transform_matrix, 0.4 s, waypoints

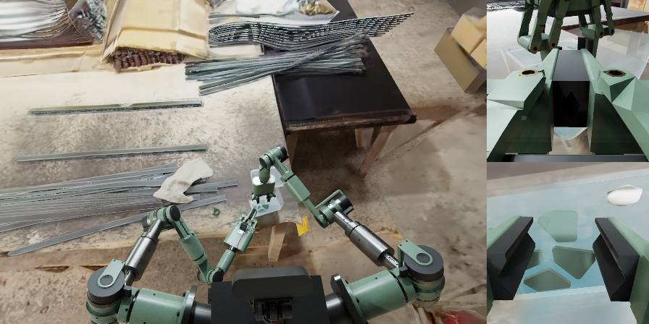R 498 -57 30, -1 -1 -100, 9 -100 1, 39. L 414 -3 79, 85 -51 -12, -52 -86 1, 0. Camera -117 48 1321, 55 -1 -84, -6 -100 -2
right matrix: 0.995 0.095 -0.011 0.498 0.094 -0.995 -0.008 -0.057 -0.011 0.007 -1.000 0.030; gripper: 0.039
left matrix: 0.109 -0.515 0.850 0.414 -0.058 -0.857 -0.512 -0.003 0.992 0.007 -0.123 0.079; gripper: 0.000

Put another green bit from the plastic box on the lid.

right matrix: 0.995 0.095 -0.013 0.499 0.094 -0.995 -0.009 -0.056 -0.014 0.008 -1.000 0.025; gripper: 0.040
left matrix: 0.120 -0.517 0.847 0.414 -0.071 -0.856 -0.512 -0.003 0.990 0.001 -0.140 0.076
